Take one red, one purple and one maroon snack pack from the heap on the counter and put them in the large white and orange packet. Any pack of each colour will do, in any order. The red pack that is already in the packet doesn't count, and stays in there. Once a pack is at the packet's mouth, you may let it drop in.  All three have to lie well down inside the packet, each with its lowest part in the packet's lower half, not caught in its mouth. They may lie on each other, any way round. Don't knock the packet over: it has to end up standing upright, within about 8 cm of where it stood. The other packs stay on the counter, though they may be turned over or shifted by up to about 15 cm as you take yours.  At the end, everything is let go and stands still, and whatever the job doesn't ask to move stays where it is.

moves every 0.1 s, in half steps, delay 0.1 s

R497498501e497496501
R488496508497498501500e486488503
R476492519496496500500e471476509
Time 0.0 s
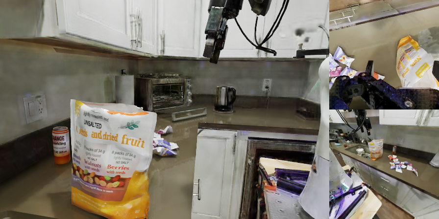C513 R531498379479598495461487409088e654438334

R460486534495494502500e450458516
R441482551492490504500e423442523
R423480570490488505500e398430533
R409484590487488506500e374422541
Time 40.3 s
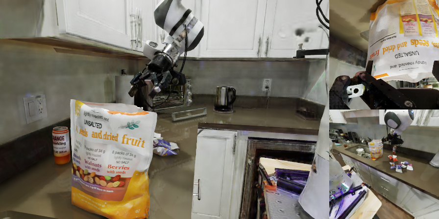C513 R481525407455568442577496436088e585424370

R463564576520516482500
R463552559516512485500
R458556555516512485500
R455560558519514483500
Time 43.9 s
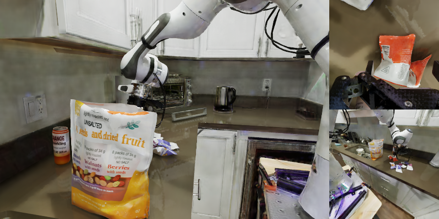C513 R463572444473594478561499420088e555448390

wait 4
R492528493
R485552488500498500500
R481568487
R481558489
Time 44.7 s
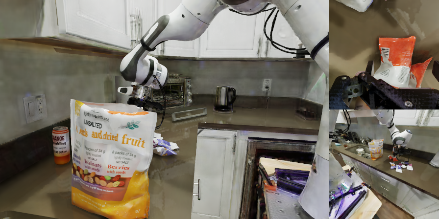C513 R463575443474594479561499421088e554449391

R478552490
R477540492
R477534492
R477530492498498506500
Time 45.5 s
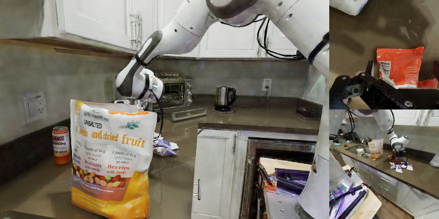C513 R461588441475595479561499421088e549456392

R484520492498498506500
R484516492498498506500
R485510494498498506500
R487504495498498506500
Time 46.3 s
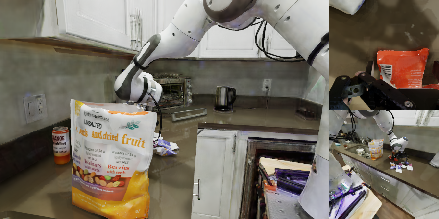C513 R459591440475594479561499421088e548458393

R496502499
hold
hold
hold
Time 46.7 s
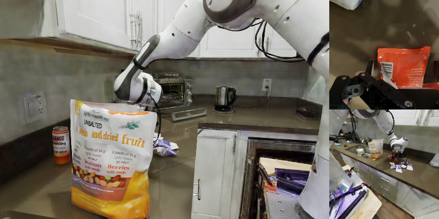C513 R458591440473594478562499421088e548459393

hold
hold
hold
hold
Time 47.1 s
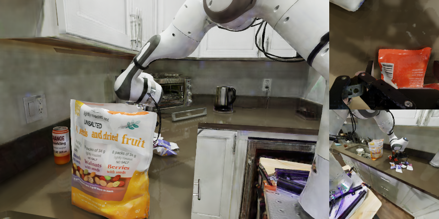C513 R458591440473594478562500421088e548459394

R500498500500500500460
R500498500500500500460
R500498500500500500460
R500498500500500500460
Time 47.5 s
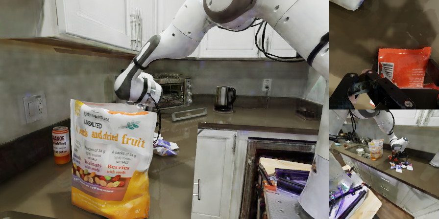C513 R458591440473594478562500421072e548459394

R501500498500500500460
R501500498500500500460
R501500498500500500460
hold
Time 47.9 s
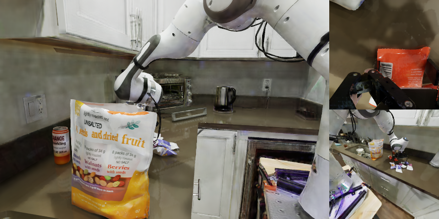C513 R458591440473594478562500421069e548458394

R514472497
R525446494
R542404485492496505490
R559370473485490512490
R567346450477486517490
R562380453481488512490
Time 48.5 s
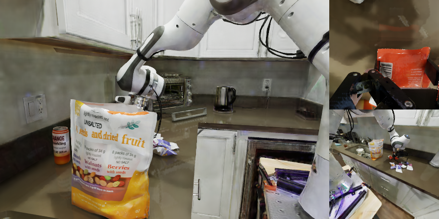C513 R460580440469592475563500423069e553453393

R561382437481488512490
R553386415478486513490
R548378394475482516490
R545370384473482520490
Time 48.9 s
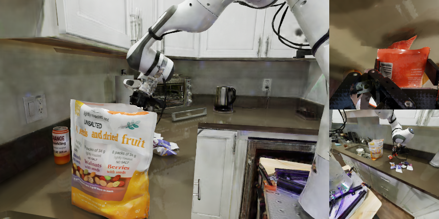C513 R464563433463585463568498427069e563442390

R544368380473482520490
R545370378473482520490
R543372377473482520490
R541376377473482520490
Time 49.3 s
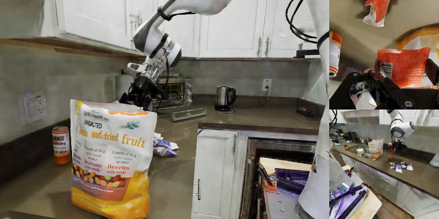C513 R466544418458574448575497434069e571434384

R541380377473482520490
R540384374473482520490
R539388371473484520490
R534398368475484521490
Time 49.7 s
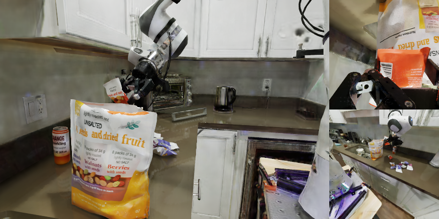C513 R467526400455560434582498442069e578428377

R533408363475484521490
R528436378483490513490
R526460395492494505490
R524480428
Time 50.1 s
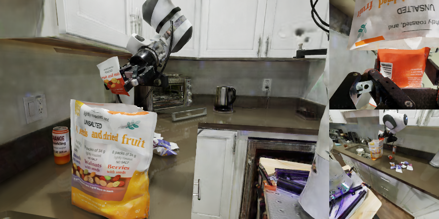C513 R468513383454547425586500448069e582424370

R523490438
R517496447
R514502452
R515502461
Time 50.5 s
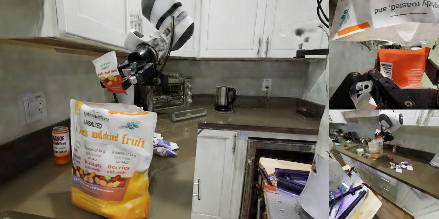C513 R468511374455546423587500450069e584423366

R514506467
R514508473
R515512476
R513512475
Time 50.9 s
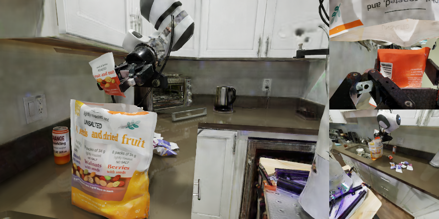C513 R468513370456546423587500450069e585422365

R513512475
R513510475
R514508480
R514506484
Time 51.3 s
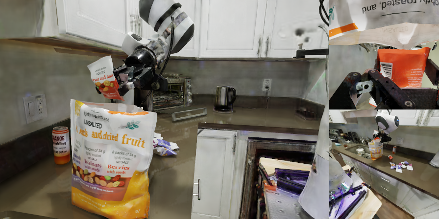C513 R467515367455546423587500450069e585422364

R515502488
R514500490
R514498490
R514498490
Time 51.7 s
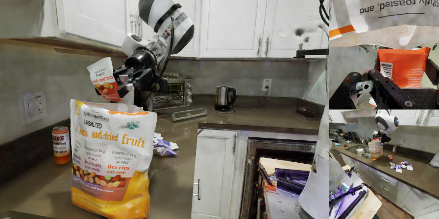C513 R468515367455546423587500450069e585422364

R514498492
R510498495
R507498498
hold
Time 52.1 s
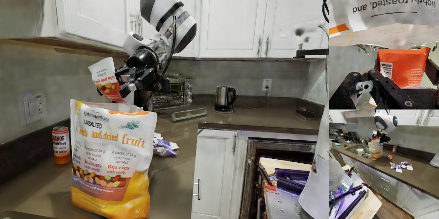C513 R469515365455547424586500450069e586422362

hold
hold
R497500503
hold
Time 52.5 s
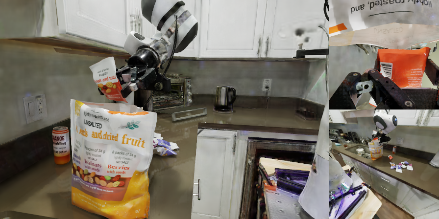C513 R470515365455547424586500449069e587422362

hold
hold
hold
hold
hold
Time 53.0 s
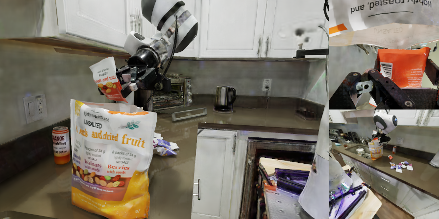C513 R470515365455547424586500449069e587422362

hold
hold
hold
hold
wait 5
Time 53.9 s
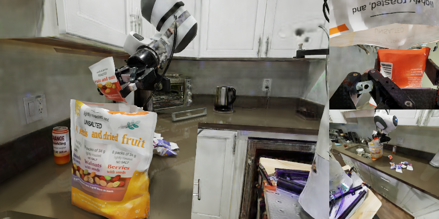C513 R469515366455547424586500449069e586422362

hold
hold
R503500499498500499519
R503500499498500499519
R503500499500500500519
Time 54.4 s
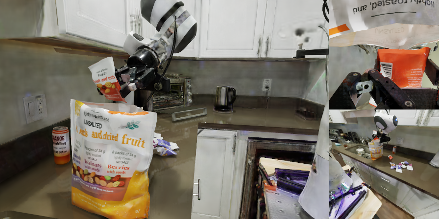C513 R469515366455547424586500449073e586422362

R503500499500500500512
hold
hold
hold
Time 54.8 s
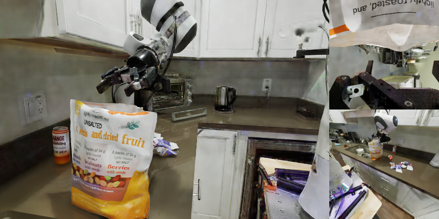C513 R469515366455547424586500449088e586422362

hold
hold
hold
hold
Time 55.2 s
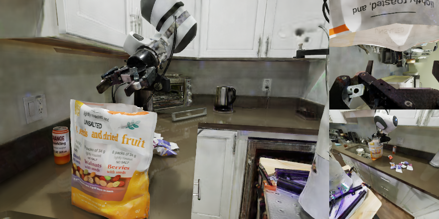C513 R469515366455547424586499449088e586422362

hold
hold
hold
hold
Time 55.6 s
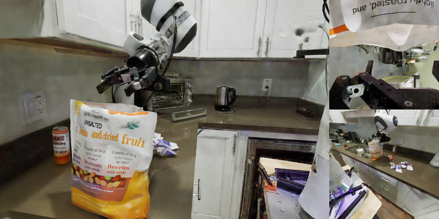C513 R469515366455547424586499449088e586422362

hold
hold
hold
R503492492512502492500
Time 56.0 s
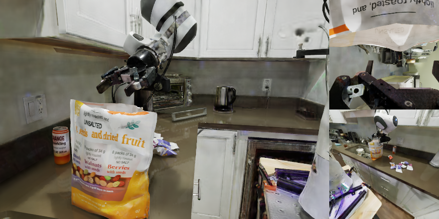C513 R469515366455547424586499449088e586422362

R506486485523504483500
R508480479537504475500
R512476474546506472500
R512474474549506471500
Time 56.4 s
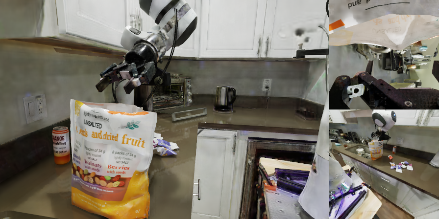C513 R469513364458556428585497448088e589421358

R512476479551508472500
R513480483551508472500
R509480486549508471500
R504478489549508471500
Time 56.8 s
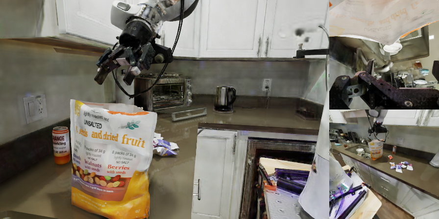C513 R472510359467576444584496445088e596420349

R499476491548508473500
R495474492548508475500
R493472491548508475500
R493470489546506474500
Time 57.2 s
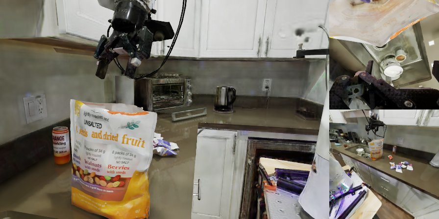C513 R474507355479591464581496442088e599420344

R495468485546506474500
R495466485544506474500
R492466486544506474500
R487474495530504483500
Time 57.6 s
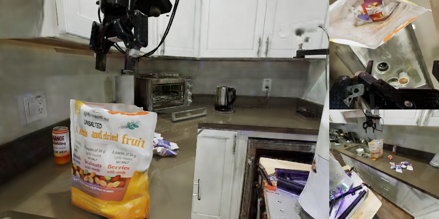C513 R476503352492599487579498438088e599420341

R478482501516502491500
R478490509506502496500
R480494514
R481494512
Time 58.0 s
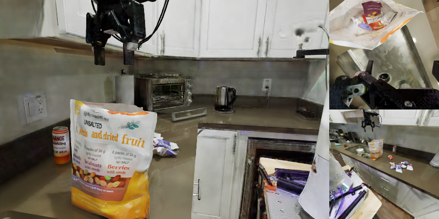C513 R477501350498600495578499437088e597420342

R481494510
R483494505
R489496500
R494498498
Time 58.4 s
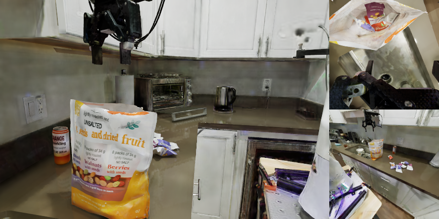C513 R474501352498600496577499437088e595420343

hold
hold
hold
hold
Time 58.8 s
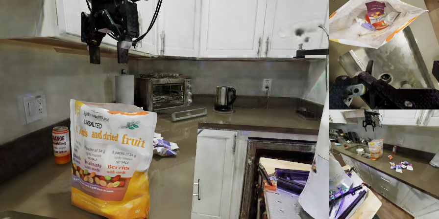C513 R474500352498600496578499437088e594420344

hold
hold
hold
hold
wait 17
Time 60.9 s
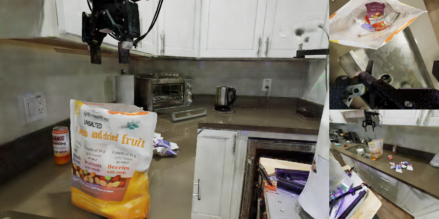C513 R474501352498600497578499437088e594420343

hold
hold
hold
hold
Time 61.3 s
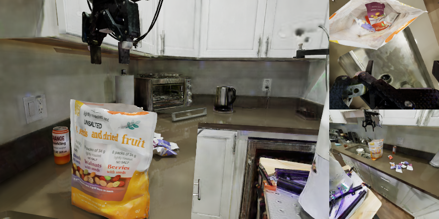C513 R474501352498600497578499437088e594420343

done
